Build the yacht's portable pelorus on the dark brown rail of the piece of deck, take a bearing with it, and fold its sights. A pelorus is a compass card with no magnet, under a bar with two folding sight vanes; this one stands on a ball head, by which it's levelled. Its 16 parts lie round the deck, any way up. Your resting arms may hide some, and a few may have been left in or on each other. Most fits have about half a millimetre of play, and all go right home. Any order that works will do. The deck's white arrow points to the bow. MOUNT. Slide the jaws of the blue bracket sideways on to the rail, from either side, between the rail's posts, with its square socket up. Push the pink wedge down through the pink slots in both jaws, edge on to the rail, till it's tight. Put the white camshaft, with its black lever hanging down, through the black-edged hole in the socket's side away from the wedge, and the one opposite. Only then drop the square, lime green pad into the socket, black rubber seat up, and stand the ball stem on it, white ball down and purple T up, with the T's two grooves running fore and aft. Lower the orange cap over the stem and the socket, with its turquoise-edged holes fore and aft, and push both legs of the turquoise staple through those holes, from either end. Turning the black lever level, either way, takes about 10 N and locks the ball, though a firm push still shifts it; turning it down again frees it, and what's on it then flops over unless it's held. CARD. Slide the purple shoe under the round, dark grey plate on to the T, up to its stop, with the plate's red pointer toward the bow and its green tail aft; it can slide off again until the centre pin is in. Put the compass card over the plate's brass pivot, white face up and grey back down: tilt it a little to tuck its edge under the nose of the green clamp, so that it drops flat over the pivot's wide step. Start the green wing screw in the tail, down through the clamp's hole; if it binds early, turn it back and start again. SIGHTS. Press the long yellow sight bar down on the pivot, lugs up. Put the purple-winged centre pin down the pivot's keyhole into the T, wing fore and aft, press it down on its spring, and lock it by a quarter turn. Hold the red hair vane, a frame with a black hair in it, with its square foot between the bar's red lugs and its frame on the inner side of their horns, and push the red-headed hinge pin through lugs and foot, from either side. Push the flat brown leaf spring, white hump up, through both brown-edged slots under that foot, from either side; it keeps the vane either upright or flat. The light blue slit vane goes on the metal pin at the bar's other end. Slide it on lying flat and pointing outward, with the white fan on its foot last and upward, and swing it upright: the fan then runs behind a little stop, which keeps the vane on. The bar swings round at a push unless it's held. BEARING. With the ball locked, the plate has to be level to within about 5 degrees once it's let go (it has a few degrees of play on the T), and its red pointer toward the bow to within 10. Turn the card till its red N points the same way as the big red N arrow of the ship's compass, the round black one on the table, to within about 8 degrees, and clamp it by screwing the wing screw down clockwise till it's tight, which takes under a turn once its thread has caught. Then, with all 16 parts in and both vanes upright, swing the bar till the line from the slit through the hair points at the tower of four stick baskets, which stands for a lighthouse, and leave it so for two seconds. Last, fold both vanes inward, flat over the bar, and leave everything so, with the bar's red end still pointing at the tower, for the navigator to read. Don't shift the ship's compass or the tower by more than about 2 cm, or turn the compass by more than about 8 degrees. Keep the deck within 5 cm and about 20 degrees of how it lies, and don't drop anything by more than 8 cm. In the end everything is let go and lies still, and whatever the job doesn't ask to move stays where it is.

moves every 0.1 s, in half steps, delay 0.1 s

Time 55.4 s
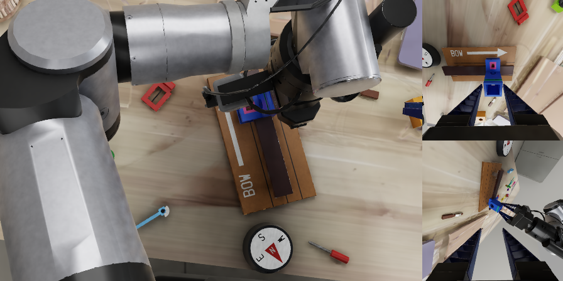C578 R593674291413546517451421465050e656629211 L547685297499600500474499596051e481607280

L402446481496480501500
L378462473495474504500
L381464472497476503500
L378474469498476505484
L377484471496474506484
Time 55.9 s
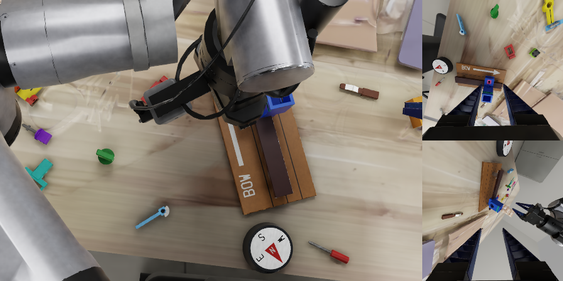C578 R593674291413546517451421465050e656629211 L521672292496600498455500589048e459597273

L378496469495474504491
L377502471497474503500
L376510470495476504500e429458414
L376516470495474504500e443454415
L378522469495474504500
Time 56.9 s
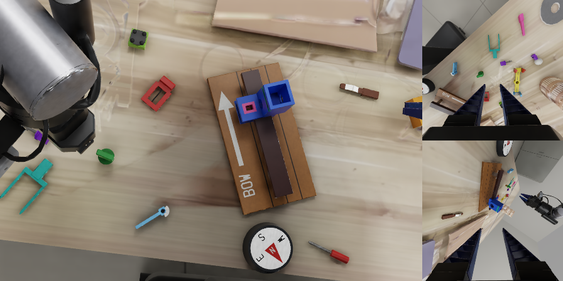C578 R593674291413546517451421465050e656629211 L469676281492599490426500567036e433577243

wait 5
Le493524488
Le489552478
Le492566473
Le495572472
L495502493e499578470
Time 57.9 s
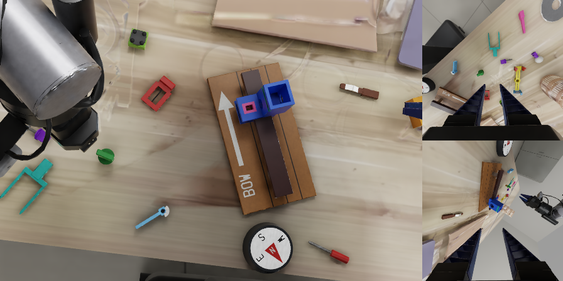C578 R593674291413546517451421465050e656629211 L471675282492599491426500567036e432586241

L490504487e503586469
L487504490e508592465
L488502492e508572471
L488500492
L487500494
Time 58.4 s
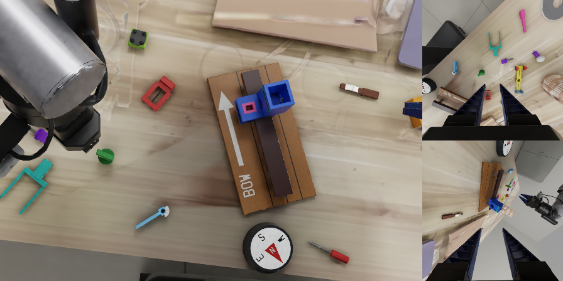C578 R593674291413546517451421465050e656629211 L471676282492599490426501568036e433598237

L492500497
L495500498
hold
hold
hold
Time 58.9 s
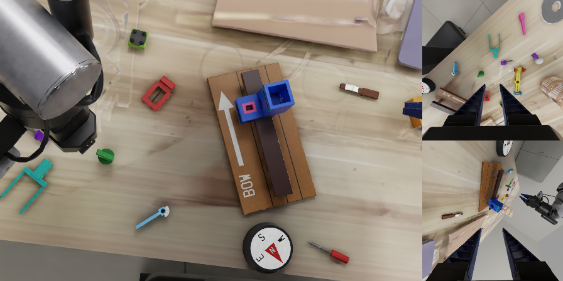C578 R593674291413546517451421465050e656629211 L470676281492599490426501567036e433601235

hold
L451516489498488501500
L399530478497478503500
L374544470496474506500
L381550472495474504500e489478455
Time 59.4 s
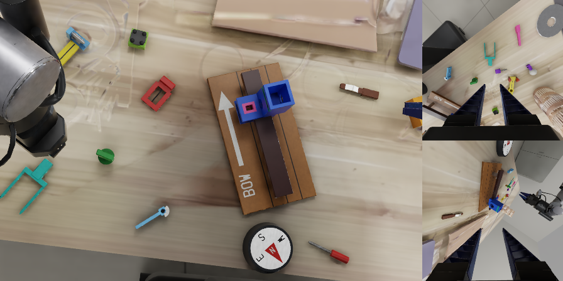C578 R593674291413546517451421465050e656629211 L457680279492599488420500560036e431599229

L384558473495474504500e496492467
L385564475496474506500
L402560476497478503500
L417552479497480503500
L438538486499484503500
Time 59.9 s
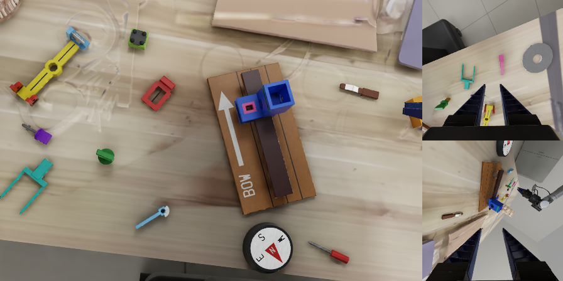C578 R593674291413546517451421465050e656629211 L430694273491598483410499543036e430599222

L456528492498490501500
L478514498
L494504500
hold
hold
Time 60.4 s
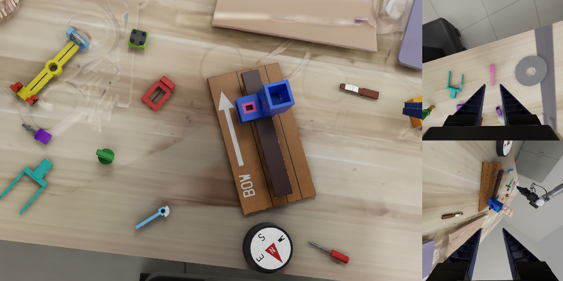C578 R593674291413546517451421465050e656629211 L422699271491598482407499537036e431602223

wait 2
L503516501497500499486
L503532501493500498486
L499536498491498499492
L497530499494498500500
L497524499496500500500
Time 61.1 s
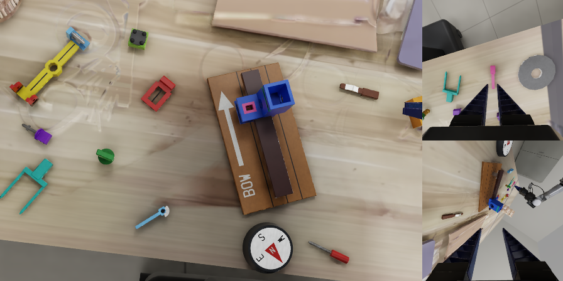C578 R593674291413546517451421465050e656629211 L422705271492597478407501537022e433607226

L499520498
L499514498496500500500
L499510498
L499510498
L499512496
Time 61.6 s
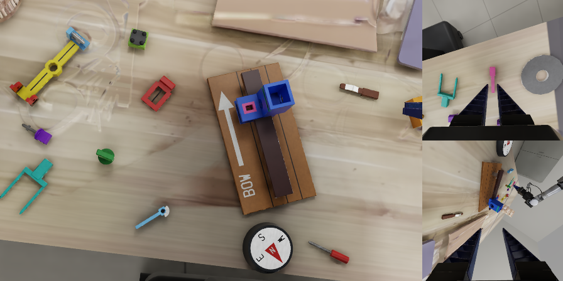C578 R593674291413546517451421465050e656629211 L422709271493597475407503537022e435610229

L499508498
L497506499
L497508499
L499508498500500500478
L500504500500500500478
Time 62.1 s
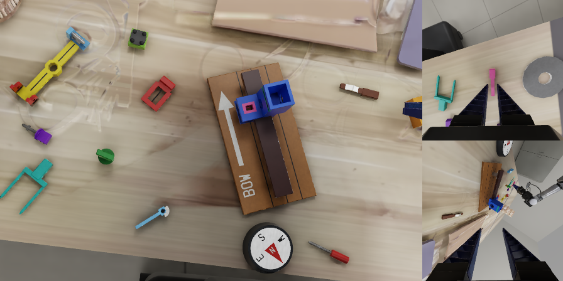C578 R593674291413546517451421465050e656629211 L422711271493597475407503537016e435611229

L500500500500500500491
L500500500500500500494
L500500500500500500494
L500500500500500500494
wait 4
R479496495510488494480 L500480500
R457494489521478487480 L500460500
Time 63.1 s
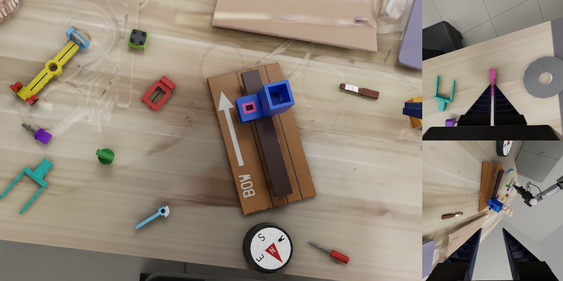C578 R592674290413547517450421463046e656629212 L422710271493597475407503537007e435610228

R429484483535464480488 L522452502504532494494
R411482477545454472500 L546456503507562486494
R402476476548450470500 L562466504509574484494
R404478474548448470500 L562474504509578486494
R405478473549448472500 L567480501511578485494
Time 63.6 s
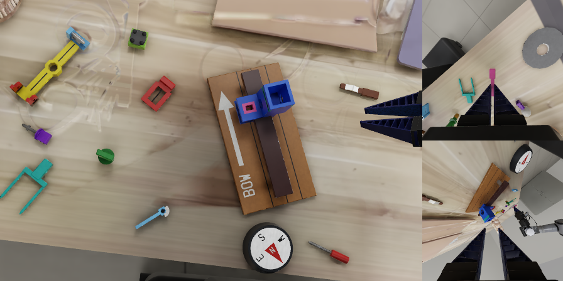C578 R573672286422563506456452424031e655629219 L431700272493598484432507573007e431602223

R403476472547448473500 L570478502511578485494
R415480476542456475500 L572478502509578486494
R425482480536462477500 L572478504512578487494
R446488483526472483500 L574478503514578486494
R458490486519478488500 L575476500514578486494
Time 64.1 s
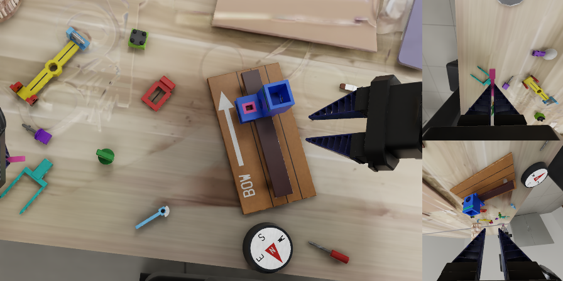C578 R553667281437577505483493402031e649629234 L448695272499600498499502600007e429594219

R482498492510488494500 L578478501515576488494
R492496497 L579478503515576490494
L581478504517578489494
L581480504519578488494
L583480504519576488494
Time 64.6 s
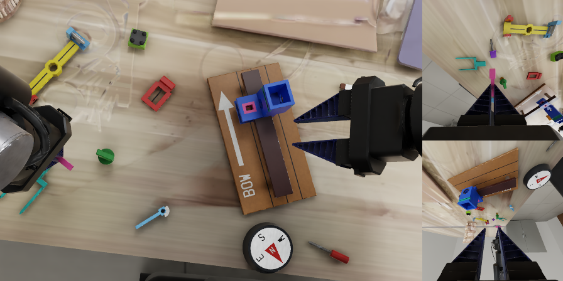C578 R549666280439579505491499400031e646629238 L468689274512599508564486575007e428590220

L584480505520576490494
L585482507522576489494
L585482507523576489494
L585482507525574488494
L587484508526574490494
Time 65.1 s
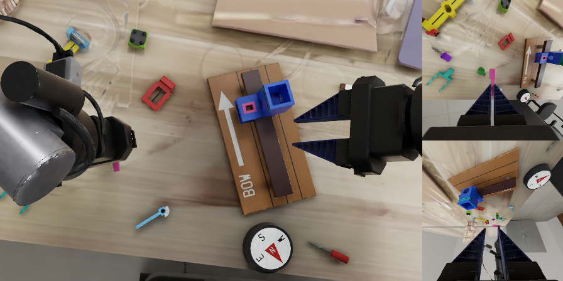C578 R549666280439579505491500400031e646629238 L489685275529595513594469511007e429592224

L585486507526574490494
L585484507528576489494
L583486508528574489494
L583486508528572489494
L579488510529572491494
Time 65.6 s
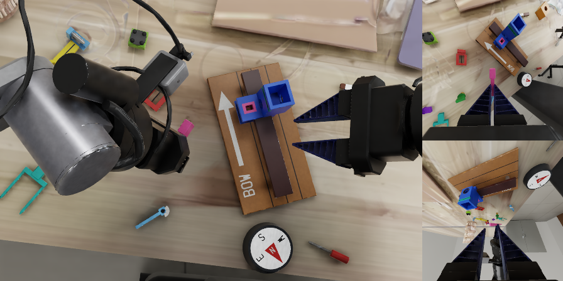C578 R549666280439579505491500400031e646629238 L511681277547588510574467441007e432601231

L577490510530572490494
L577492510530572490494
L575492509532570489494
L566492508529562491494
L554496506525552492494
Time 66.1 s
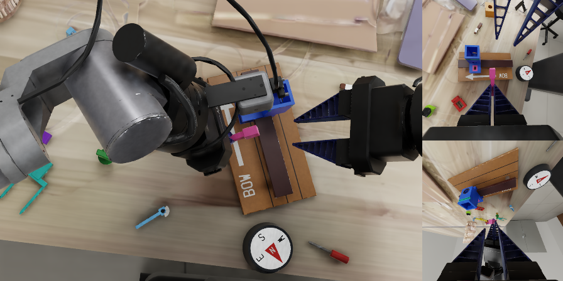C578 R549666280439579505491500400031e646629238 L531679280558581499517487402007e439611242

L539498506519538493494
L529500503511528496494
L514500503506514500494
L505500502
L497502499
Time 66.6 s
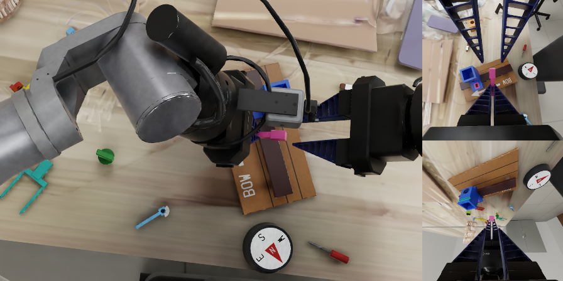C578 R549666280439579505491500400031e646629238 L539678281561579494490500400007e444615248

hold
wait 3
R494516500500502500492
R487528501501502502492
R484526498499500503495
R485520500
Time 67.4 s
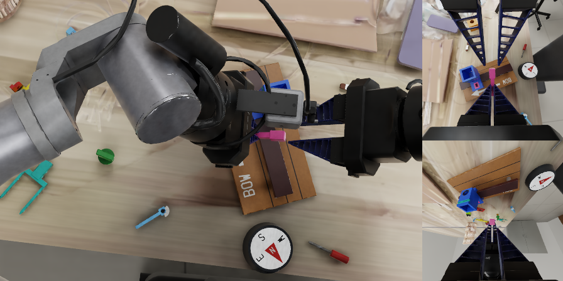C578 R548670280439579506490500400024e646630237 L539678281560579494490500400007e444615248

R486518501
R487516501
R491510499
R489508500
R487508501
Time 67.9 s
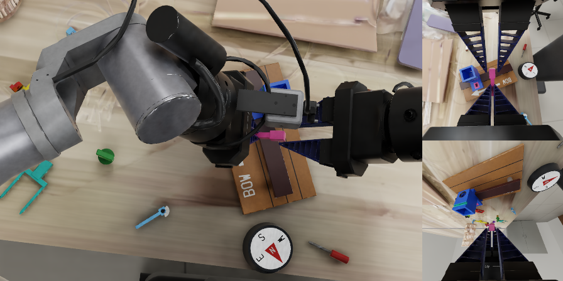C578 R546673280439579506490500400024e644632237 L539678281560579494490500400007e444615248

R487510501
R490510502
R492506501
R494502500
R494500500
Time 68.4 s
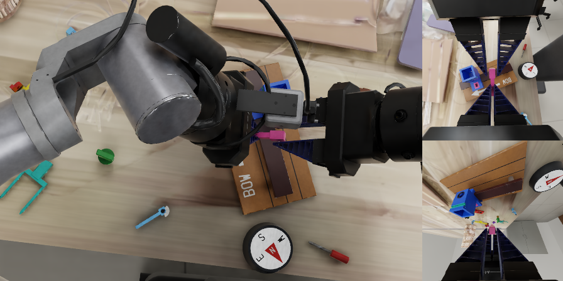C578 R544675280439579506490500400024e642633237 L539678281560579494490500400007e444615248

R496500500
R496500500
hold
hold
hold
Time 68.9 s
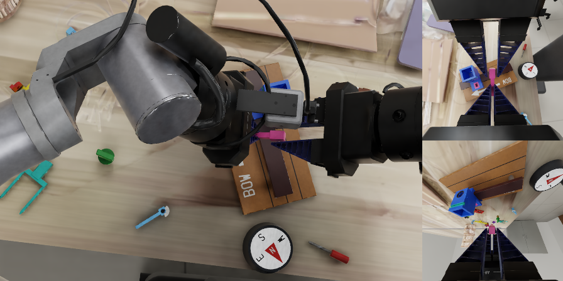C578 R544675280439579506490500400024e642633237 L539678281560579494490500400007e444615248

hold
hold
R498502501501500502500
R500502500501500502476
R500502500500500500476
R500500500500500500488
R500498500500500500488
R500500500500500500488
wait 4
L500500500500500500514
L500500500500500500509
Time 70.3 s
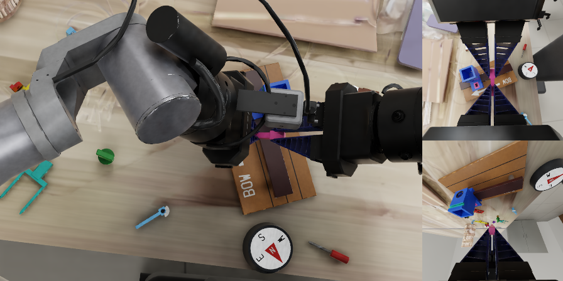C578 R544676280438578506490500400012e642633236 L539678281560579494490500400008e444615248

L500500500500500500506
hold
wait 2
L488484503
L475468503
L470460505
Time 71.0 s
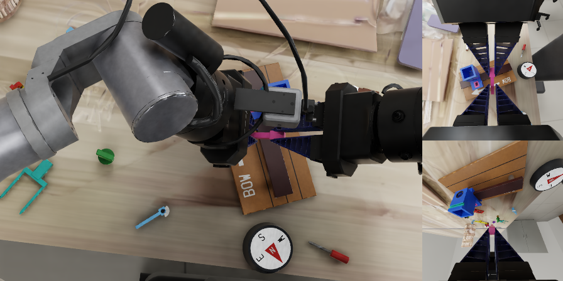C578 R544676280438578506490500400012e642633236 L537676281560579493490499400016e443614248

L471460503
L484476502
L496494500
hold
hold
